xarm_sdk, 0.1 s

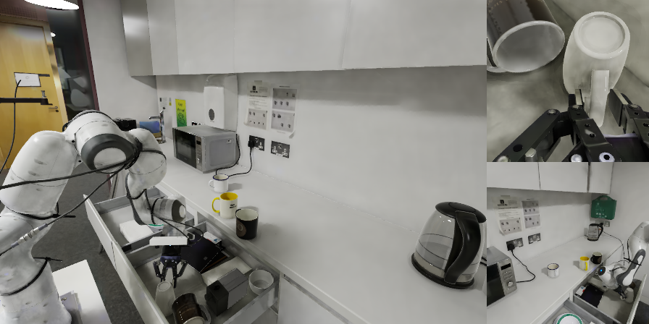R 359 -75 -146, -42 -50 -76, -77 64 0, 33. Camera 82 -775 580, 64 70 -31, 74 -67 2
arm.set_servo_cartesian([358.9, -74.6, -146.4, 179.9, -40.4, -130.0])
arm.set_gripper_position(322)

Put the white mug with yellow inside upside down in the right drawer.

arm.set_servo_cartesian([362.3, -68.2, -127.0, 180.1, -39.9, -130.1])
arm.set_gripper_position(396)
